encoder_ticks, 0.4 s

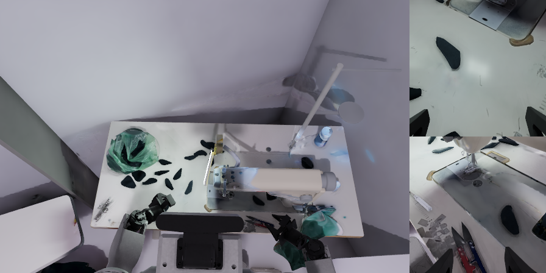R joints 50 -30 -16 121 -15 -6 43, 291 -274 92, 59 67 -45, 73 -68 -4, 47. L joints -31 19 -2 -124 -19 30 52, 346 136 69, 44 -59 -68, -83 -56 -4, 89. Camera 26 -19 1409, 44 2 -90, 3 -100 -1
2615,1706,1868,3430,1875,1981,2535,47,1698,2265,2020,634,1829,2385,2637,89

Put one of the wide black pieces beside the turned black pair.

2633,1775,1836,3465,1902,1945,2516,47,1688,2232,2080,657,1862,2363,2605,90
